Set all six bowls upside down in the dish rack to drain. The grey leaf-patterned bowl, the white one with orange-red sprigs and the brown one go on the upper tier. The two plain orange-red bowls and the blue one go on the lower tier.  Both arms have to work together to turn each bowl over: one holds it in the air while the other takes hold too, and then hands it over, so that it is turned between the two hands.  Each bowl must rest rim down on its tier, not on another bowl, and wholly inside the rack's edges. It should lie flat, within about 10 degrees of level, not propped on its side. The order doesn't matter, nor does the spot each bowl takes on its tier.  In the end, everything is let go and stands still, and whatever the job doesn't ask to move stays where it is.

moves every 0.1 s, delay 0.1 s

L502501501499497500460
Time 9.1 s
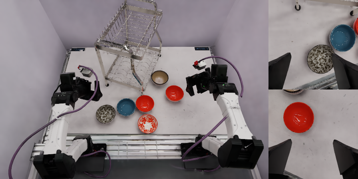C560 R576696370470569566590497544086 L442694360533567566594485469086

L503501502497493500460
L512501502496494500462
L522500502496495500488
L532498502497497500492
L537496502497498500500
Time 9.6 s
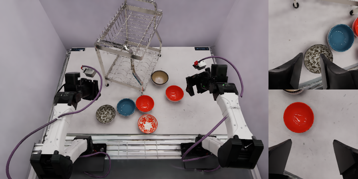C560 R576696370470569566590497544086 L447696359531570564595485471036

L539494503498498499500
L539490505500497499500
L540487506501497499500
L542485507502496498500
L543484507503496497500
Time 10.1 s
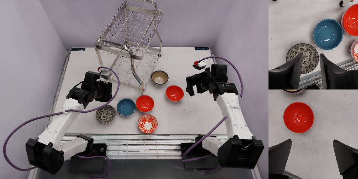C560 R576696370470569566590497544086 L463700356531577555593485468036

L544485507503496497500
L544487506503496497500
L545487507503496497500
L546487507503496497500
L546488507503496496500
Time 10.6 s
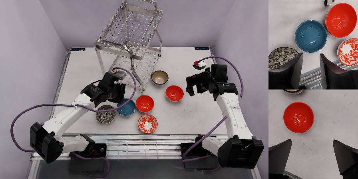C560 R576696370470569566590497544086 L479702354531580551593485466036

L547489507503496496500
L548490507503496496500
L549491509502496495500
L550492511502496495500
L548493514501495495500
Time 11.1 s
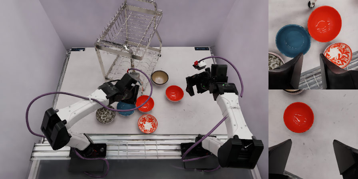C560 R576696370470569566590497544086 L494704353530582548593486466036

L548495517501495495500
L547496520501495495500
L545497521501495495500
L544498523501494495500
L543498524500494495500
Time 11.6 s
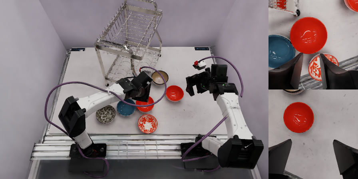C560 R576696370470569566590497544086 L509708357529584545594485469036

L542499526500494495500
L541500527500494495500
L538503526500494495500
L536504526500495496500
L535505527500495495500
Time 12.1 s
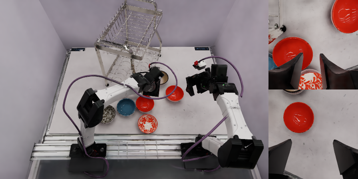C560 R576696370470569566590497544086 L525713367528585545595481475036

L533504527500495495500
L523500520500496496500
L521499517499496496500
L518498516499496496500
L519498517500496496500
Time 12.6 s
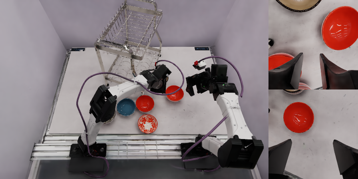C560 R576696370470569566590497544086 L535718375529584545595479479036

L515500515499496497500
L511500513499497497500
L509497512500497497500
L508496512500497497500
L508495512500497497500
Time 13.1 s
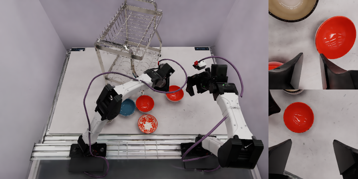C560 R576696370470569566590497544086 L540721378529584545595477481036

L508495513500497497500
L507496512500497497500
L505496511500497497500
L503495508500498497500
L502493507500498497500
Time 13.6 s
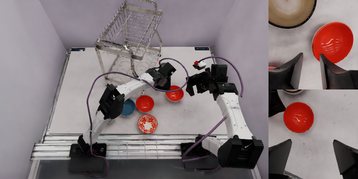C560 R576696370470569566590497544086 L543722381530584545595476482036

L502492507501498497500
L502492507501498498500
L502492506501498498500
L502492506
L500495504
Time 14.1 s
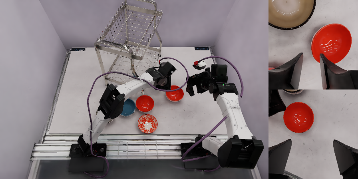C560 R576696370470569566590497544086 L543721382531584545595474483036

L499499502
hold
hold
hold
hold
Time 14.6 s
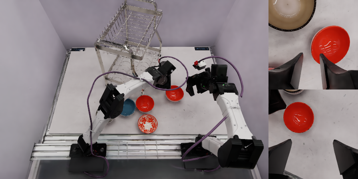C560 R576696370470569566590497544086 L543721382531583546595474484036

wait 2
L504501502501500498500
L508502505502500497500
L509510504
L510517504501500498500
L510522502
L509524500
L508523498
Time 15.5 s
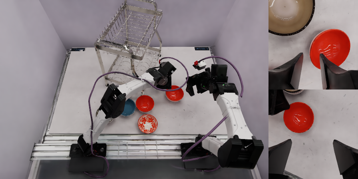C560 R576696370470569566590497544086 L545723384531583546595473484036

L506520497
L504519496
L503518496500501501500
L503519496
L503519495
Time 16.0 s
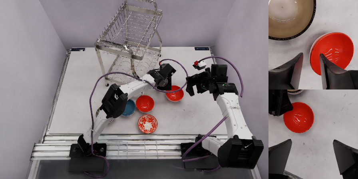C560 R576696370470569566590497544086 L546728384532583547595472485036

L503519494
L502516494
L502514494
L503511494
L502510494
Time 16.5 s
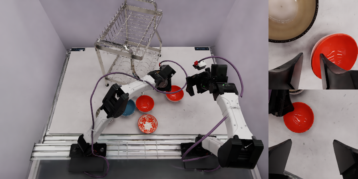C560 R576696370470569566590497544086 L546731385532583546595472485036

L502510494
L502510494
L502509494
L502505496
L502502498
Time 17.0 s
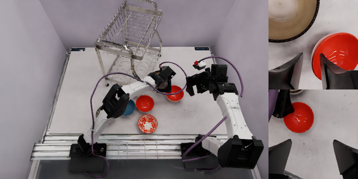C560 R576696370470569566590497544086 L546733383531583546595473484036

hold
hold
hold
hold
hold
L499500500499500501464
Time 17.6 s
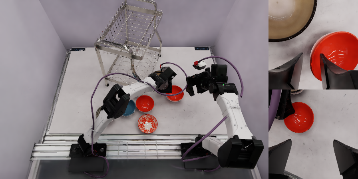C560 R576696370470569566590497544086 L547734383532583546595473484036

L499500500499500501464
L499500500499500501478
hold
L499499501499500501495
L499499500499500501495
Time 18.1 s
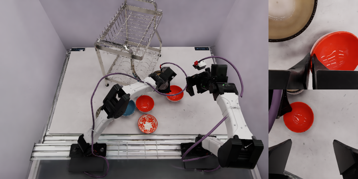C560 R576696370470569566590497544086 L547734383531583546595473484005

R496500499498500504500 L495494498499500503495
R493501499496500507500 L491490496499501504495
R491500501494500510500 L496477502503503502495
R490498504493500512500 L503464510508504499495
R491494506493501513500 L509453516513505496495
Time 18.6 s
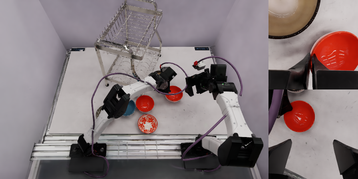C560 R575698370467571562590503544086 L545733382528585545596476484005

R495488512494502514500 L515443522519507493495
R497487516494503515500 L517438524523509492495
R498487515495503513500 L517438522522509492495
R497489514494503514500 L519433523525511490495
R497488514494503515500 L519428523528512490495
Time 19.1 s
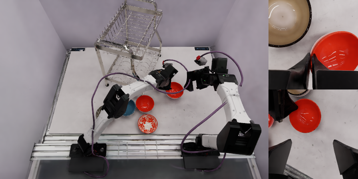C560 R574698374460572556590519540086 L547728387531580552595481474005

R497488511496502512500 L517431519524510489495
R498489512496502513500 L516434517525510490495
R496489511495502513500 L516438516526511491495
R498487514494502515500 L514442516528512492495
R498487515493503516500 L515441516530513492495
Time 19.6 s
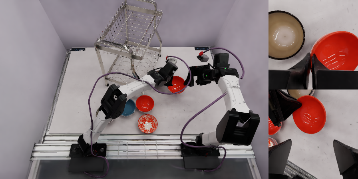C560 R574698379454571552588533534086 L550719393539567563590485460005

R498488514492503517500 L515437515532514491495
R497488512492503517500 L516432515534514490495
R497487512493503517500 L515429514534513489495
R497487512493503517500 L515427513535513489495
R497486512492503517500 L514427511535513489495
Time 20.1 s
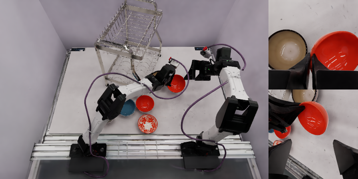C560 R575697384446569548584547526086 L551717397547554570584497445005

R497486512492503518500 L513427508535513489495
R496486512492502518500 L512427506535513489495
R496486511492502518500 L511426504535513489495
R496486511492502517500 L510425501535513489495
R496486507495502514500 L508428500529510488495
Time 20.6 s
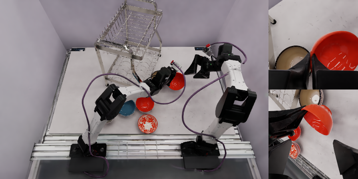C560 R575696390437564543575564516086 L553712400558532575575516436005

R496487506494502514500 L506427499529510488495
R496486508494502514500 L504426497530510488495
R497486512493503516500 L502426495533511488495
R497488513492503517500 L500426493535511488496
R497489511491503517500 L500425491536511488495
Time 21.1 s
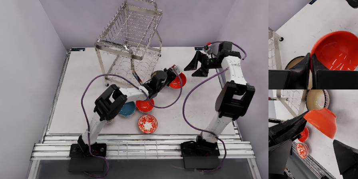C560 R574695394430560540568573508086 L554707400566516574567531433005

R497487507494502514500 L500428491530509488495
R498488508495501513500 L498430491528508488495
R498488509495501513500 L495435490528508489495
R498489513493502514500 L492439488530509490496
R497492513491502516500 L491441486533509491495
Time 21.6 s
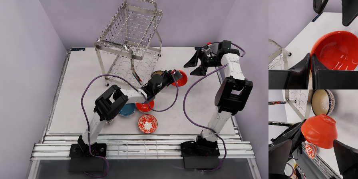C560 R573695398425555537560580501086 L556701398572499569562544435005

R497492511491502516500 L490441487532508490496
R497491509492502515500 L490444488530507490495
R497489507494502513500 L490451488527506491495
R498489506496501512500 L490462490523505493495
R499490507497501510500 L489472491519504494495
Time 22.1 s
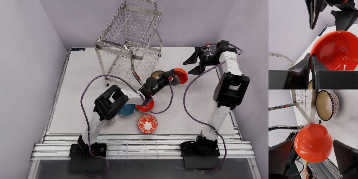C560 R572697403420550533549586490086 L555693395578480559558558443005

R500492508498500509500 L489480493516503496496
R500492505498500508500 L490484494512503496496
R500490502499500507500 L491482495510502496496
R500489500499500506500 L492480496509502495496
R500488500500500506500 L492479496508501495496
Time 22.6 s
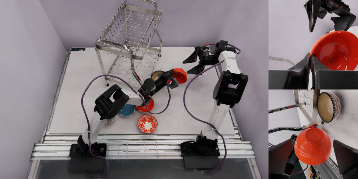C560 R572698405418548532546588487086 L554692394580475555556563447005

R500488500500500505500 L492480496508501495495
R500489500500500505500 L492481497507501495496
R501490500500500505500 L493481497507501495495
R501494500500500503500 L494482498506501495495
R501498500 L496483497505500496496
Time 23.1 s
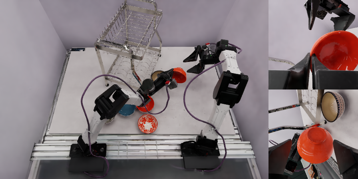C560 R571696405417545532543589488086 L553691393580473554557564448005

L498487497503500497496
L499492498
L500494499
L500495499
L500496499
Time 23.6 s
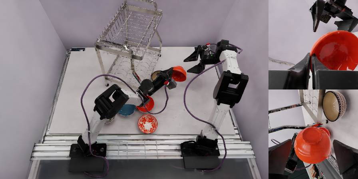C560 R572695405416544532541590487086 L552688393579468552559564451005

L500496499
L500496499
L500496499
L500497499
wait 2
L501503501
L501504501
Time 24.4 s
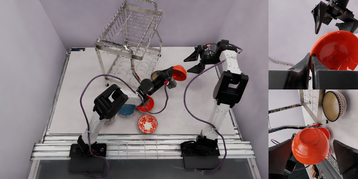C560 R572695405416544532541590487086 L552686393579467552559564451005

L501503501
L501503500
L501502500
hold
hold
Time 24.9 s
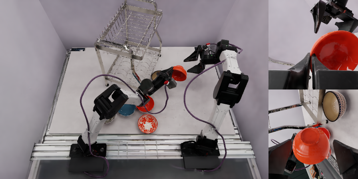C560 R572695405416544532541590487086 L552687393579468552559564451005

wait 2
R494502501
R487503502500498500500
R481504502
R477506500499497500500
R477507498498498500500
R482506497
R488504497498500500500
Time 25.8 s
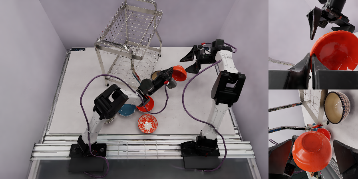C560 R566697406415543529542590489086 L552687393579468552559564451005

R490500496
R491498494
R491499492
R490496490
R491492492
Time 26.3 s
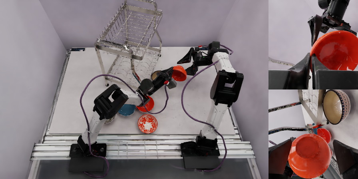C560 R563700405414543528541590486086 L552687393579468552559564451005

R493491494503500498500
R496491496503500499500
R497493496
R497494495
R497494495
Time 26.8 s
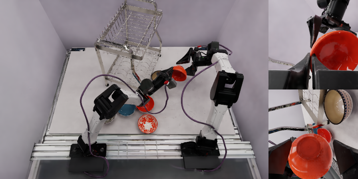C560 R562700405414543528541590487086 L552687393579468552559564451005

R497494496
R498494498
R499497499
hold
R500503500
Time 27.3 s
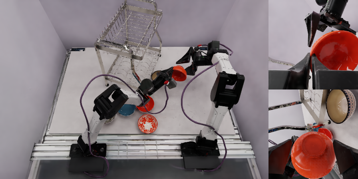C560 R561697404415543529542590489086 L552687393579468552559564451005

R500503500
R500502500
hold
R500501500499500500460
R500501500499500500460
R500501500500500500460
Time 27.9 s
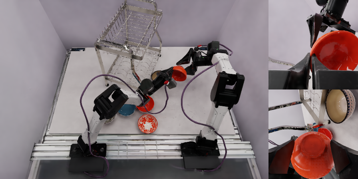C560 R561698404415543529542590488063 L552687393579468552559564451005

R499501499499500500483
R499501498499499500483
R499501498500499500484
R499500498
R499500498500499500486
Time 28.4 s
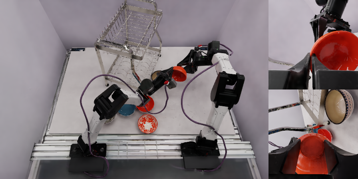C560 R561698404415544530542590487048 L552687393579468552559564451005

R499500498500499500486
R499500498501499500486
hold
hold
hold
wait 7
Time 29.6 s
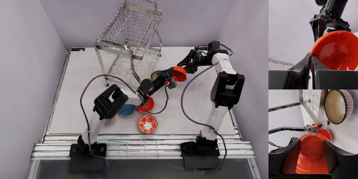C560 R562698404415544530542590488048 L552687393579468552558564451005

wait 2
R498499499
R498499499 L499499501500500500532
R498499500 L499499501500500500532
R498499500 L499499501500500500527
R502495504
R505494506498503501490
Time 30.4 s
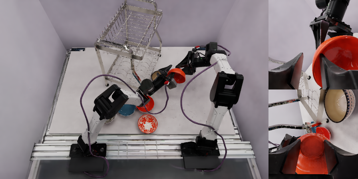C560 R559700402414544527544590491048 L552687393579468552559564451036

R506494506498504501490
R506494506499503501490
R506494505499503502490 L498498497501500500500
R505494504 L495495495501500498500
R504495504500500502490 L490494490
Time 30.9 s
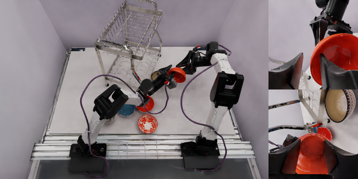C560 R560699403415544528543590488048 L552687393579467552559564451036

R503495504 L486494484501500498500
R504496513506498500490 L483509478494500503500
R506503521510497499490 L481519475487501506500
R505509518508497500490 L485516480488501505500
R500512520512496499490 L483518478483501506500
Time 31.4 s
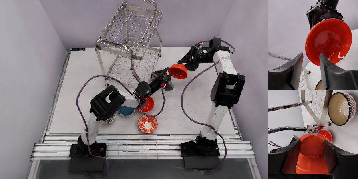C560 R562694407416543532544590493048 L546688389579471554558564449036

R496510520516494498490 L480521476479502507500
R491505524521493497490 L473528471473502510500
R487504526524492496490 L470526469472502510500
R483504526525491496490 L469527469471501510500
R480504526525490496490 L467534470470501511500
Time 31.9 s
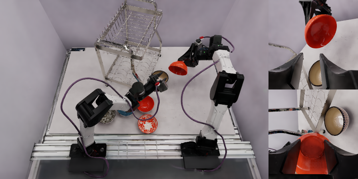C560 R563694413416541537547588509048 L537689381581486558555555437036

R479504525525490496490 L466541471469500511500
R480504526525491496490 L464545471469500512500
R481504525525491496490 L463546472470500512500
R481503525525491496490 L461546474471499512500
R481504524525492495490 L460545474471499511500
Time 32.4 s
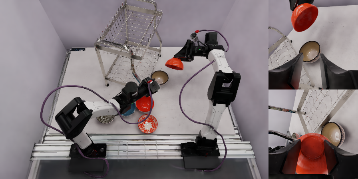C560 R557691420415535539549580534048 L526692372580508559552540424036

R480504524525492495490 L461546473471499511500
R480503524525492495490 L460546473471499511500
R480504524525492495490 L460546474471499510500
R480505524524493495490 L460547475471499510500
R480505524525493495490 L460548476472499510500
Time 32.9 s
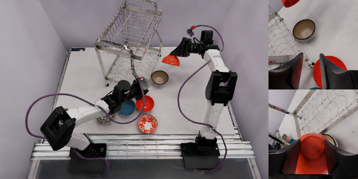C560 R552689425414529541549568555048 L512697368577527558553524419036

R480503523525494495490 L460548476472499511500
R480502524526494495490 L460547476472498510500
R480502523526494495490 L460546477472498510500
R480504524526495495490 L460544478471497509500
R480504524526495495490 L461542479471497509500
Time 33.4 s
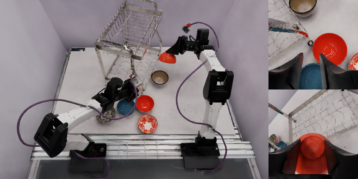C560 R546687431412523541547552572048 L498705365570547554557508418036

R479502524527495495490 L462538480471497509500
R478503523526495496490 L465531485473496507500
R478503522526496496490 L468526490475495506500
R478504521525496496490 L471527494475494506500
R479505520523497496490 L473528493474495506500
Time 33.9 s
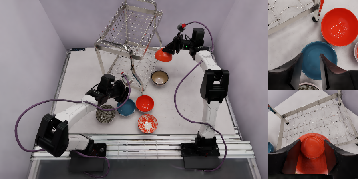C560 R540687435410516540544533584048 L483714365560565546565493424036

R483506517519498497490 L482523491479497504500
R484506517518498497490 L484521489480498503500
R485505516518499497490 L487519488481499503500
R485505516517499497490 L488518490481499503500
R486506514515499497490 L490516491484499502500
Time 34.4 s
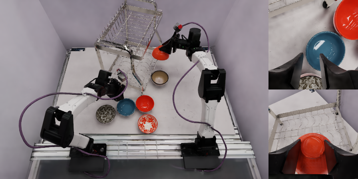C560 R536687438409511539541519589048 L476719367553576538572483432036

R487506513513499498490 L492515489486500502500
R488507512512500498490 L494514490487501501500
R489508512511500498490 L495513493488501501500
R489508511511500498490 L495512494488501501500
R488509511510500498490 L495512493489501501500
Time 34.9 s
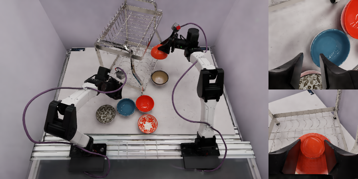C560 R534686439408509538539512591048 L473721369550580533575479437036

R489509511509500498490 L497511491490501500500
R490508510508501499490 L499510490491502500500
R492507510508501499490 L500509488492502499500
R492507509507501499490 L501507488493502499500
R493508508506501499490 L501507488493502499500
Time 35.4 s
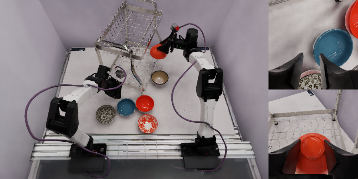C560 R533686440408508538538507592048 L471723370548582530576478439036

R493509508505501499490 L501507488493502499500
R494509507505501499490 L500507490494502499500
R496506506504502499490 L500505493495502499500
R499502505503502499490 L500503496
R502499503 L501501498
